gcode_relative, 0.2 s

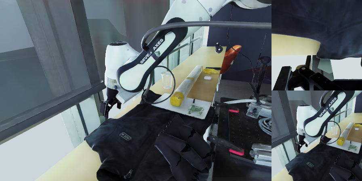R 776 202 79, 27 1 -96, -1 100 0, 89. Camera 341 578 444, 54 -73 -41, -82 -56 -9

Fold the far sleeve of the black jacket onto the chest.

G91 G1 X0.2 Y6.0 Z0.2
